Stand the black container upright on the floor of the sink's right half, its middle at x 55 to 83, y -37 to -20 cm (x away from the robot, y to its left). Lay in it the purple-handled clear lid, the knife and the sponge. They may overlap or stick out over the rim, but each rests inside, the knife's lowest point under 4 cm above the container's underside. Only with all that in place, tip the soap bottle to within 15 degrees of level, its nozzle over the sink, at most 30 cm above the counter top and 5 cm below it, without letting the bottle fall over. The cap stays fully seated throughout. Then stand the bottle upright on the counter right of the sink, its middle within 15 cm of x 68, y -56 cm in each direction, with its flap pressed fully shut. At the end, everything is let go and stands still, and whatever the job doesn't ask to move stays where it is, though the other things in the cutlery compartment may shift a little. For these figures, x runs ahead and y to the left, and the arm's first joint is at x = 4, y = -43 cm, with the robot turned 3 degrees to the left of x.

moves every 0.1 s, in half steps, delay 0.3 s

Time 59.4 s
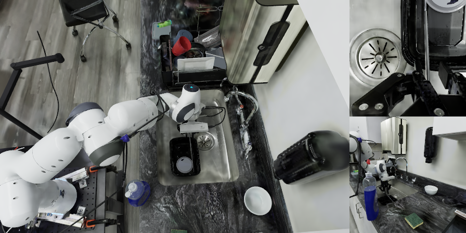C563 R517792365502596472400500494030e433668320

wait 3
R495470496
R492440496
R489414470502510499500
R484398444503522498500
R479414418505532496509
R477436402505540496509
R476458404506540495507
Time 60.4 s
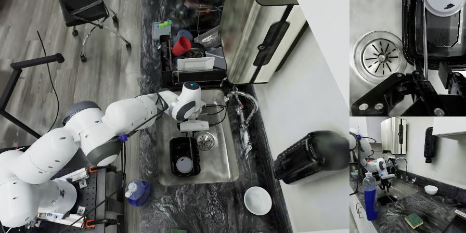C563 R518785363502596472400501495030e433663318

R477472409508542494506
R481476414508542491506
R484476421507540489505
R489472420507542489505
